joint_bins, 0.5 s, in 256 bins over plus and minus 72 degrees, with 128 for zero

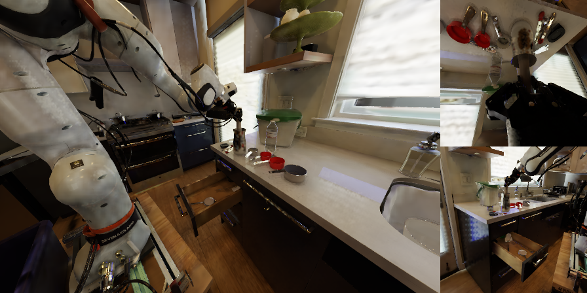R joints 1 -7 -5 -137 -5 175 4, 641 -39 223, 70 -5 -71, 7 100 0, 31. Camera 54 -466 379, 64 65 -41, 69 -72 -7

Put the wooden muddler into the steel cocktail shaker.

131 128 126 128 133 128 123 193
